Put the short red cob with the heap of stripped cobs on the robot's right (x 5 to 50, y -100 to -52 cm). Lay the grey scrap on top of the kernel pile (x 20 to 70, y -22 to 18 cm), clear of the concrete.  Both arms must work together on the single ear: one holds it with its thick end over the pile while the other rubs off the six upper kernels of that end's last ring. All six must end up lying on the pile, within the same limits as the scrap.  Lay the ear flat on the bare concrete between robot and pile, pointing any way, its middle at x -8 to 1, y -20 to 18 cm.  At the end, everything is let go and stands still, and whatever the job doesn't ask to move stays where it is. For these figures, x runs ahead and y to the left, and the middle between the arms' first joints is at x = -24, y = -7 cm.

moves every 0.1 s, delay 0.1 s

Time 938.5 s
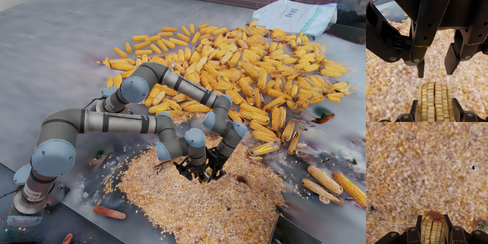C547 R516746382510600499432508573034 L523754388454582466440499580050

R505512496502500493500
R507513496502500493500
R508513496502500493500
R506510497502500495500
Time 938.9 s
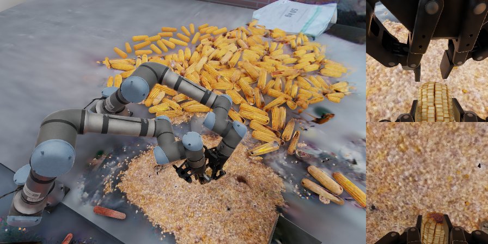C547 R517749382515599500433510574034 L523754388454582466440499580050

R505508498501500497500
R504508499
R502506500
R502504500
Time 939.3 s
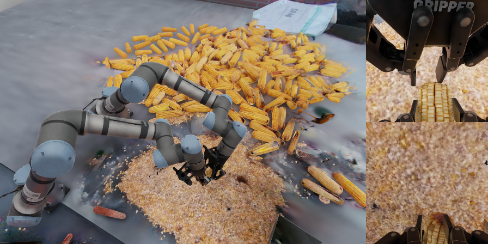C547 R518751381518598501434511574034 L523754388454582466440499580050

R502502499
R503501498
R504500497
R504499496
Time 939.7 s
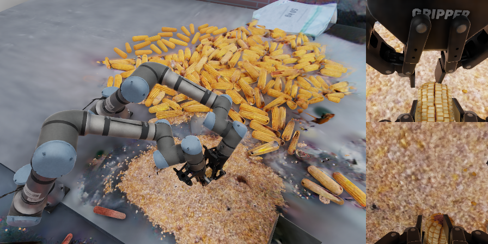C547 R519752381518598501434511574034 L523754388454582466440499580050

R503499495
R503499495
R503498495
R503498494
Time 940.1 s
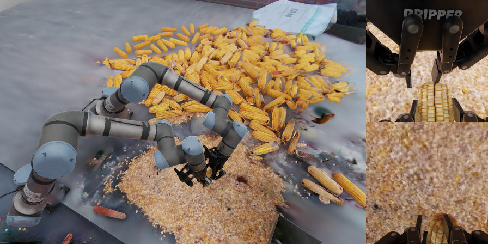C547 R520751380518598501433511574034 L523754388454582466440499580050

R502497494
R502496493
R501495492
R501494492
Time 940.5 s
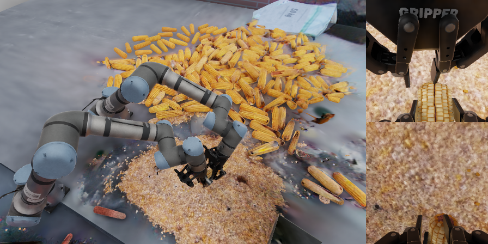C547 R520751379517598501433511574034 L523753388454582466440500580050

R499494492502500501500
R498494494505500503500
R497494494506500504500
R497497500508500505500
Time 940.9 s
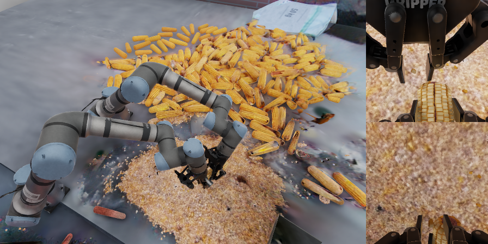C547 R520750377517599503433509574034 L523754388454582466440499580050

R497500502509500506500
R498501503510500507500
R498502504510500507500
R498502504510500507500
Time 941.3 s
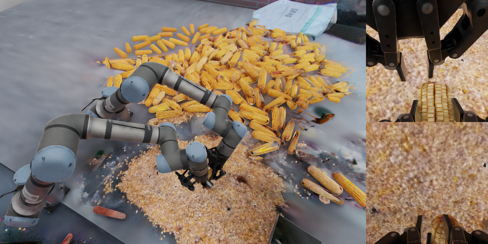C547 R519750378512599510433501574034 L523754388454582466440499580050

R498502503508500506500
R498502503508500506500
R498502503509500506500
R498502503509499507500
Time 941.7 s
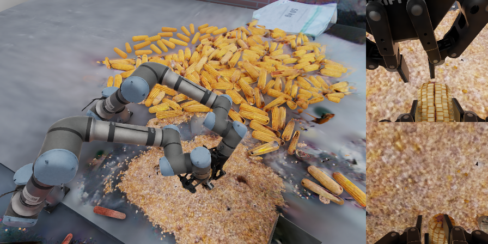C547 R519750378507598517433492574034 L523754388454582466440499580050

R498502504510499507500
R498501504510499507500
R499501503509500506500
R499501502506500504500
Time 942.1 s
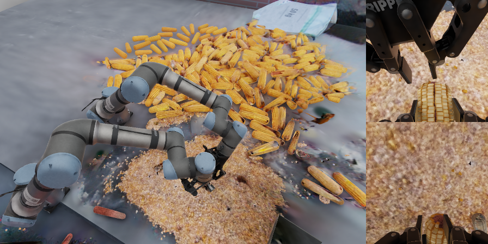C547 R518751379501597525434482573034 L523754388454582466440499580050

R500500501504500503500
hold
hold
hold
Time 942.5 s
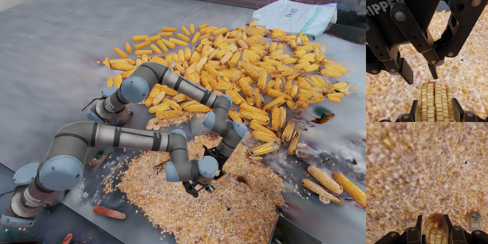C547 R518751380498596529434477572034 L523754388454582466440499580050

hold
hold
hold
hold
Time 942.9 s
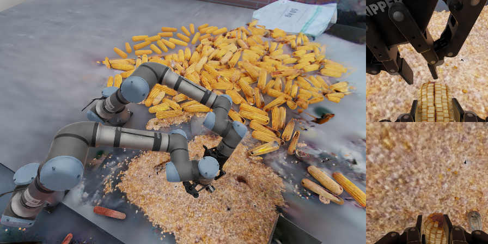C547 R518751380498596529434476572034 L523754388454582466440499580050

R502503500
R504506500500499500500
R505507500
R505507501
R503505501
R502504501
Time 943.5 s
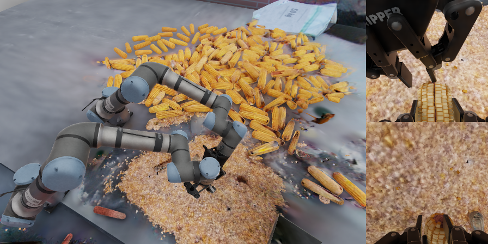C547 R519752380497596529434476571034 L523754388454582466440499580050

R502503500
R503502499
R504501497
R504501496
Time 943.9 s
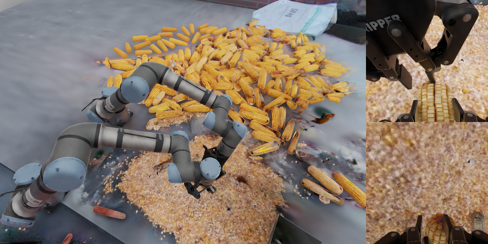C547 R520753380497596529434476571034 L523754388454582466440499580050

R503501495
R503501495
R503501495
R502501494
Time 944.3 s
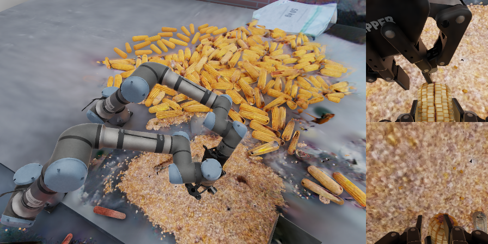C547 R520753379497595530434476571034 L523754388454582466440499580050

R502500493
R501500492
R501499491
R500499490
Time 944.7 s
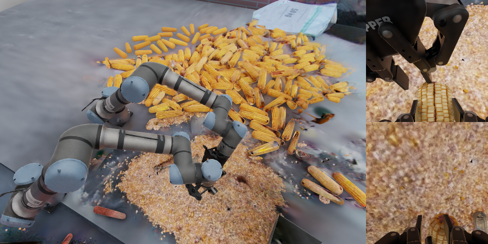C547 R521753378497595530434476571034 L523754388454582466440500580050

R500499490
R500498493502500501500 L499501501
R498498499504499503500
R497498501506499505500
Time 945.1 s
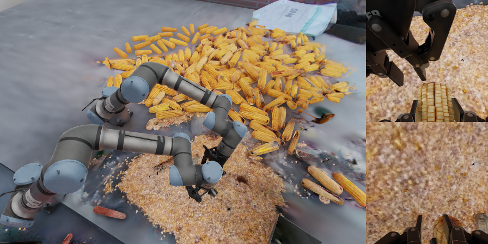C547 R521753376497595530434476571034 L523754388454582466440499580050

R497498503507499506500
R497499503507499505500
R497499503507500505500
R498499504507500505500
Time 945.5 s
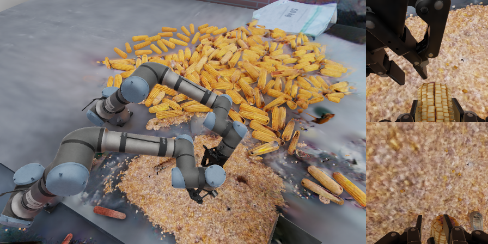C547 R520752377493593535434469569034 L523754388454582466440499580050

R498500504506500505500
R498500504506499505500
R498500504506499505500
R498500504506499504500
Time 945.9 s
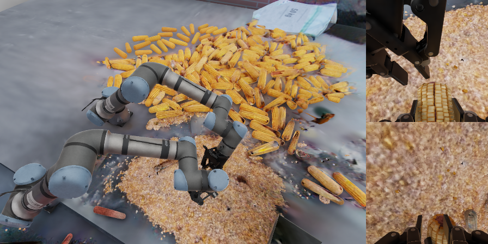C547 R519752377489591540436463567034 L523754388454582466440499580050

R498500504507500504500
R498500504507500504500
R498500504505500504500
R499500502504500503500
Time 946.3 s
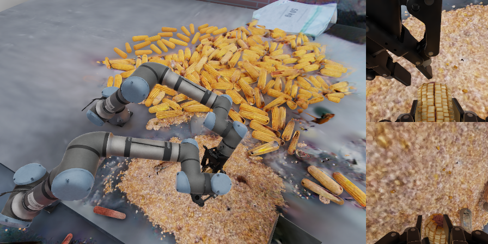C547 R519752378485588545437457564034 L523754388454582466440499580050

hold
hold
hold
hold
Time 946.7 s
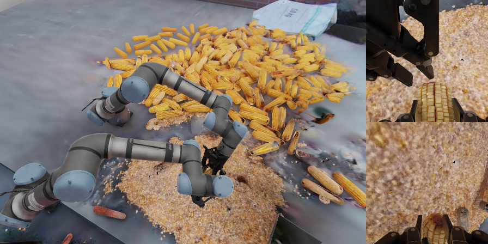C547 R519752379484587547438454563034 L523754388454582466440499580050

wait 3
R496495499496501498500
R492491498493502495500
R490487497491503494500
R488483497489503492500
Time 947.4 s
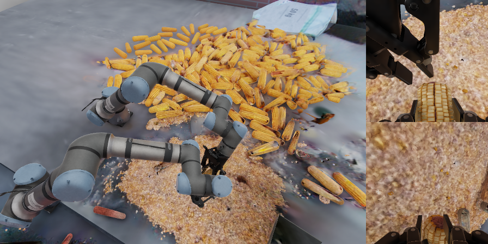C547 R518752378485588545438456564034 L523754388454582466440499580050

R487482496488504492500
R486482496488504492500
R486481496488504491500
R485481496488504491500
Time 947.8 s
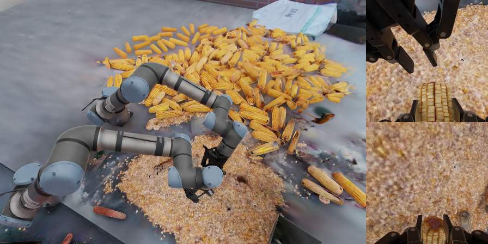C547 R515748377492592537437466570034 L523754388454582466440499580050

R486481496488504491500
R486481496488504491540
R486480495487504491540
R486481495488504492540
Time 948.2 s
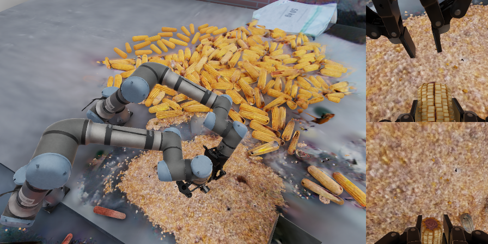C547 R512744376500596528437478575034 L523754388454582466440499580050

R486481495488504492540
R485481495488504491540
R486481496488504491529
R489485497491503493515
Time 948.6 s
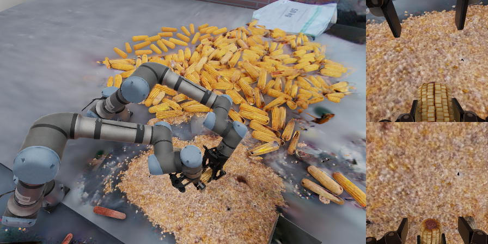C547 R508740375507598518439490579073 L523754388454582466440499580050

R493489498494502495515
R496493499496501498507
R498496500
R499497501
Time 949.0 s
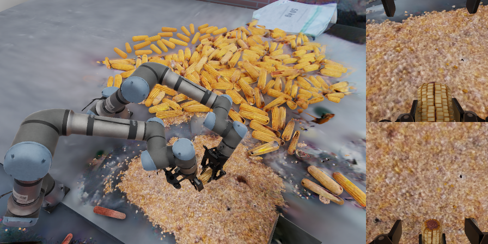C547 R506737374511599511440498580088 L523754388454582466440499580050

R499498501
R499498501
hold
hold
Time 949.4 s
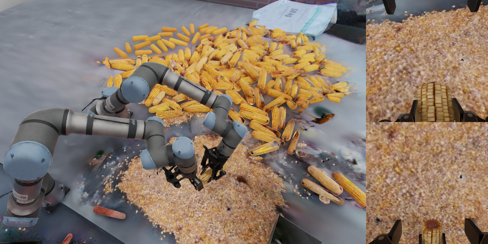C547 R506737374511599510440499580088 L523754388454582466440499580050

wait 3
L498499502
L494495506
L487489513
L478481521
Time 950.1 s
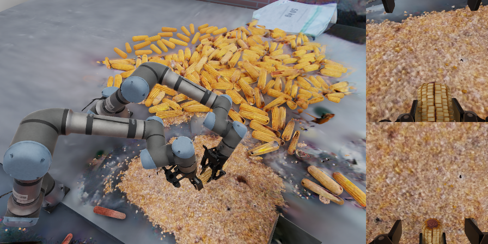C547 R506737374511599510440499580088 L523754389453582466440499580050

L467475530
L455470539499501500490
L442467547
L430466554
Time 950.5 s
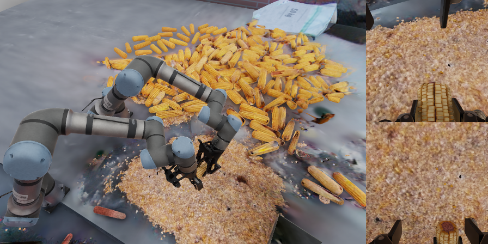C547 R506737374511599510440498580088 L515748395453582466440499580050

L417467559499501501490
L406470563
L395476565
L385483566499500502490
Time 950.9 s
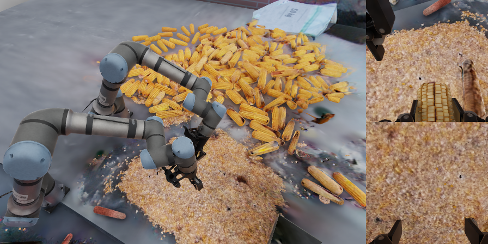C547 R506737374511599510440499580088 L497740409453581466441499580050

L410490550
L404497549
L399505548499501501490
L387512550
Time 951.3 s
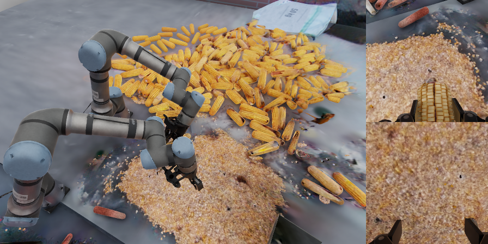C547 R506737374511599510440498580088 L472737423451580465441499580050

L379520551499501501490
L406518538
L406524536
L408529533499500501490
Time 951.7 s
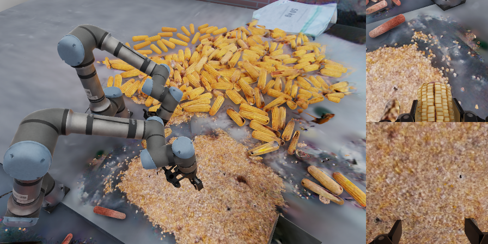C547 R506737374511599510440499580088 L446740435450579465441499581050

L404535532
L405539529498500501490
L412540526
L424538521
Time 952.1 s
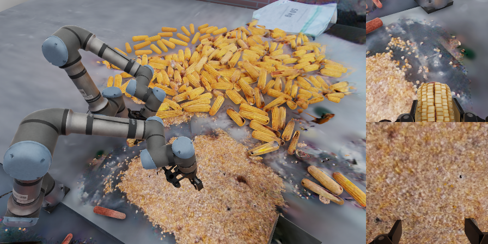C547 R506737374511599510440499580088 L424747442450579464441500581050

L439533516
L456525511499501501490
L472517507
L484510504
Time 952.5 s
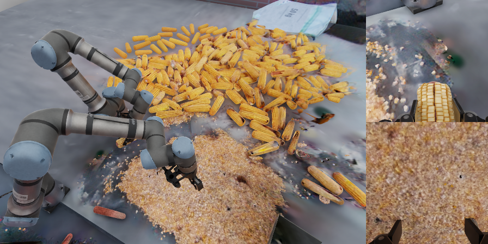C547 R506737374511599510440499580088 L408755447449578463441500581050

L492505502
L496502501
L498501501
hold
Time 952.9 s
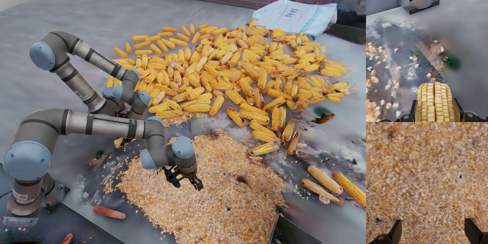C547 R506737374511599510440499580088 L405757447449578463442500581050

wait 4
L501506499
L501512499
L501518499
L500521500
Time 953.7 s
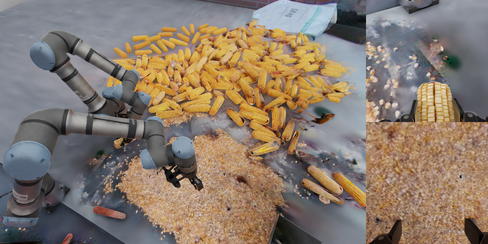C547 R506737374511599510440499580088 L405758448449578463442500581050

L500523500
L499524500
L499520500
L499517500
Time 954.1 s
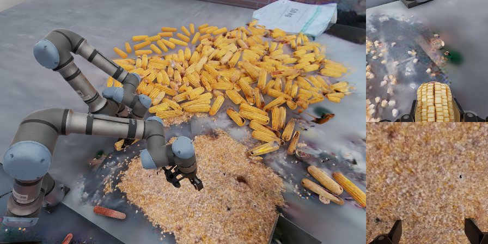C547 R506737374511599510440499580088 L405764448449578463442500581050

L500515500
L500512500
L500511500
L500509500
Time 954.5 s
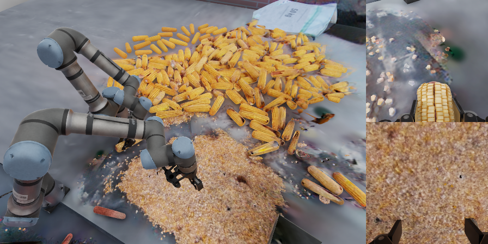C547 R506737374511599510440499580088 L405767448449578463442500581050

L500508500
L500506500
L500504500
L500502500500500500518
